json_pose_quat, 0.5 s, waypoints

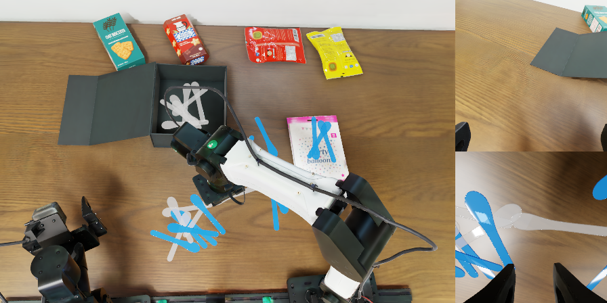R 233 -22 84, -4 -5 -100, 37 -93 3, 28. L 211 304 135, 89 25 -39, 30 -95 8, 90. Camera 31 45 924, 33 -10 -94, -11 -99 7
{"right": {"position": [0.233, -0.022, 0.084], "rotation": [0.022, 0.981, 0.190, -0.026], "gripper": 0.028}, "left": {"position": [0.211, 0.304, 0.135], "rotation": [0.051, -0.821, -0.149, -0.549], "gripper": 0.090}}

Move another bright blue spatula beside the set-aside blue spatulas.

{"right": {"position": [0.200, 0.009, 0.082], "rotation": [0.008, 0.950, 0.311, -0.011]}}
